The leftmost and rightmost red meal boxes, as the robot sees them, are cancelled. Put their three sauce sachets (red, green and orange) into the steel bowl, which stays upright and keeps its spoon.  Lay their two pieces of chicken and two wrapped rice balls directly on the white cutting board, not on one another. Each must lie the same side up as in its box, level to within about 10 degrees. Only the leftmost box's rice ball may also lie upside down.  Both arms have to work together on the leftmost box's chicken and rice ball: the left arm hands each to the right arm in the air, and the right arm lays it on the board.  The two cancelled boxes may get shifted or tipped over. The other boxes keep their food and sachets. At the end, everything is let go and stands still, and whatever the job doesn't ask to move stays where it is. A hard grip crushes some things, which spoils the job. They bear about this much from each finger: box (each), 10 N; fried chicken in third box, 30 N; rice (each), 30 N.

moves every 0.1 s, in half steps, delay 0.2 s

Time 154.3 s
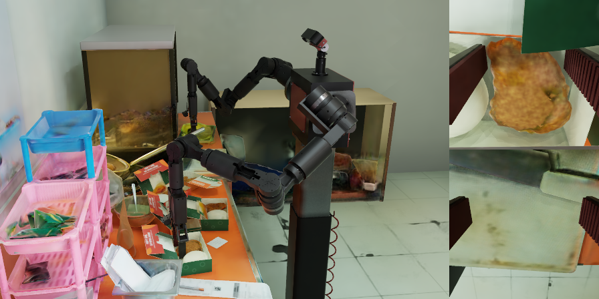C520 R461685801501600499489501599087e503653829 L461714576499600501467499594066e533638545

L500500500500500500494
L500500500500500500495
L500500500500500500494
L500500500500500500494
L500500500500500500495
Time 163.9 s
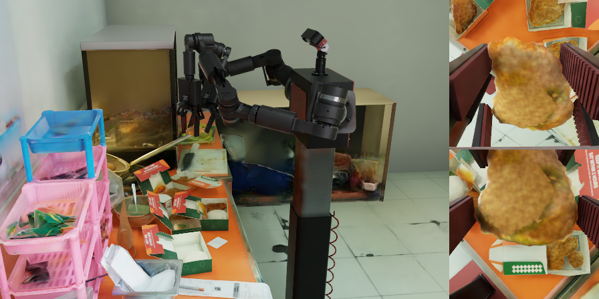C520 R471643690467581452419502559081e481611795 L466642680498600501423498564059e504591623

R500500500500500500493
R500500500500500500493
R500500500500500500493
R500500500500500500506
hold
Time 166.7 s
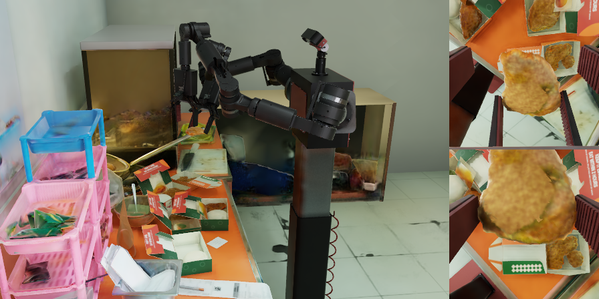C520 R471644690467582453419501559076e481609798 L463632676498600501423498564085e505583623

R481500580525480513500e489436563
R476498606531476512500e494418581
R476494632535474511500e503404599
R480486654537476507500e518396613
R488478667536476501500e535394622
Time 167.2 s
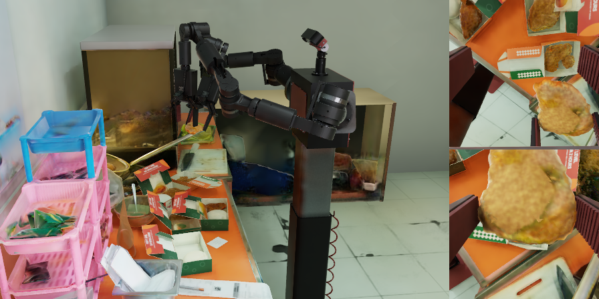C520 R467643713467588467409480537076e481594814 L463632676498600501423498564085e505583623

R499472674530478495500e554400633
R519468672524482490500e571412635
R536466661517486485500e586428632
R554468641507488481500e597446623
R563466617498488482500e603464613
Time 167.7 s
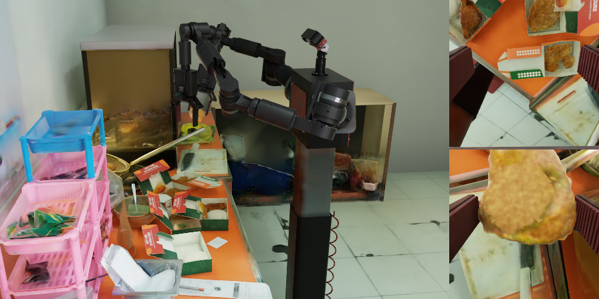C520 R470637755478596485403479509076e494572845 L463632676498600501423498564085e505583623

R569468593493490481500e602482601
R565470568487492482500e593496581
R556472545484494486500e579506567
R542478530488496491500e559508546
R524488516492498495500e535506526
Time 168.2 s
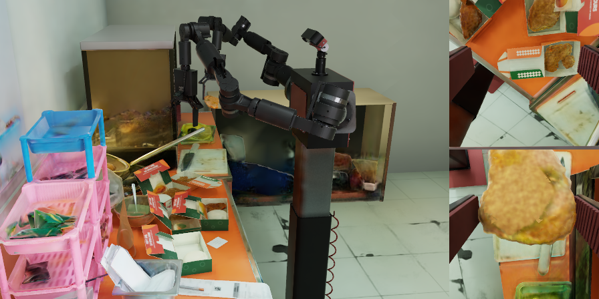C520 R487630777495597477400495498076e516565868 L463632676498600501423498564085e505583623

R509496504e514504510
hold
hold
hold
hold
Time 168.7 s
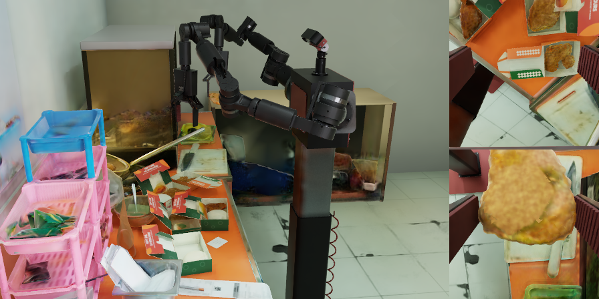C520 R491628779498597474400497497076e522566873 L463632676498600501423498564085e505583623

R501504497499498498500e501500502
R504518488494494494500e502502503
R511536477491490489500e502504503
R515552467489488486500e501504502
R515564460485488483500e501504502
R517576459480488482500e504504502
R514586461478490483500e505504504
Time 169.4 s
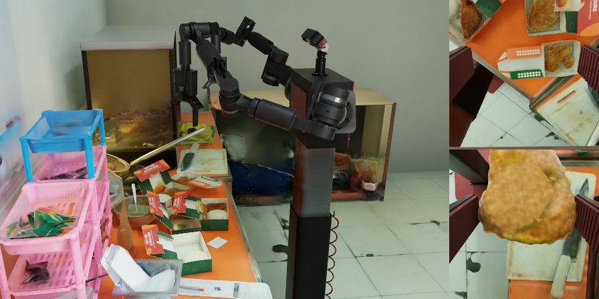C520 R494640770511592463401506484076e523567873 L463632676498600501423498564085e505583623

R507594470478498483500e505502504
R502602480478502488500e507500503
R492610495481508493500e507498503
R489618516485512495500e507498503
R485624537493516500500e506496501
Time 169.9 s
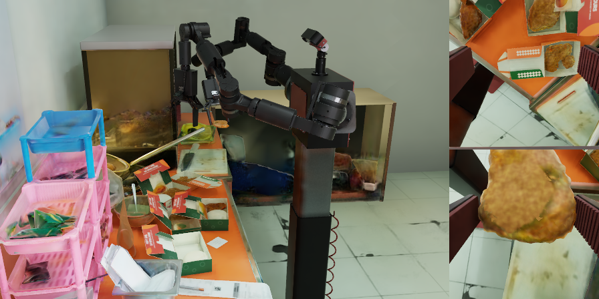C520 R494666763520581445403509479076e524567874 L463632676498600501423498564085e505583623

R486626558499518503500e506494501
R493622577503516505500e506494501
R499614590509516506500e504492500
R504602594513514506500e503492498
R508582585514512503500e501494497
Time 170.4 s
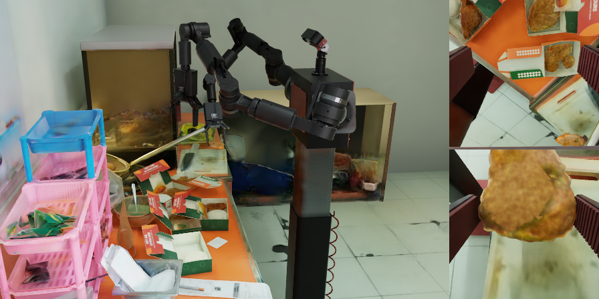C520 R490693778509582443401503490076e525566874 L463632676498600501423498564085e505583623

R512562568513508502500e499496498
R509536541508504502500e500498500
R506512517e503498501
R503502505
hold
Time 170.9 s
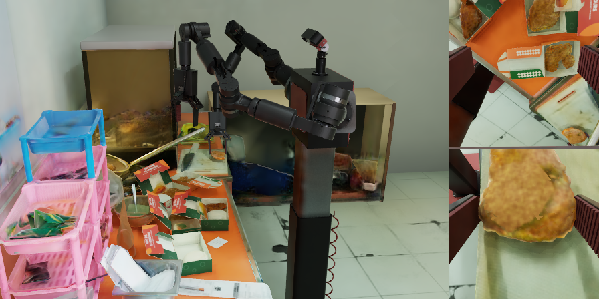C520 R492707792503587450400501496076e526565874 L463632676498600501423498564085e505583623

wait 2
R500502500
R500504500
R502504499
R502506499
R502506499
